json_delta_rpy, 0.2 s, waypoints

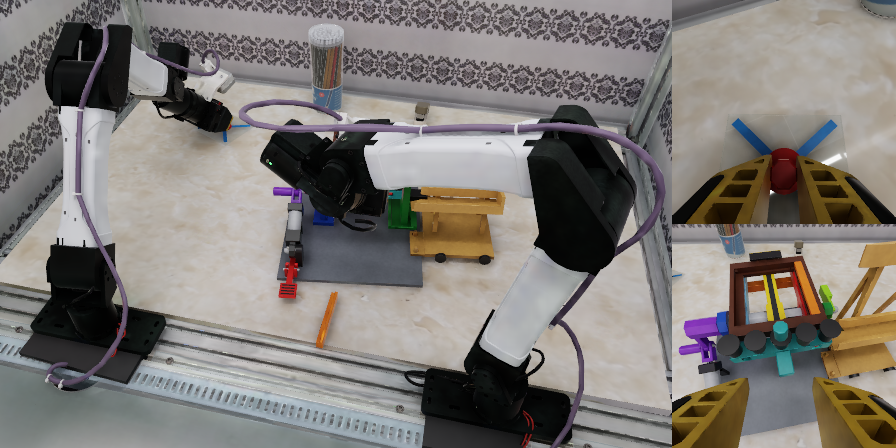R 219 -60 183, 80 -1 -60, -1 -100 1, 45. L 553 312 23, 64 -29 -71, -42 -91 0, 16. Camera -433 -181 755, 69 17 -70, 23 -97 -1

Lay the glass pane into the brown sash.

{"right": {"rotation": {"roll": 0.1, "pitch": 0.0, "yaw": 0.0}}, "left": {"position": {"x": -3.7, "y": -3.8, "z": 38.6}, "rotation": {"roll": -0.2, "pitch": 1.3, "yaw": -0.6}, "grip": 0.00}}
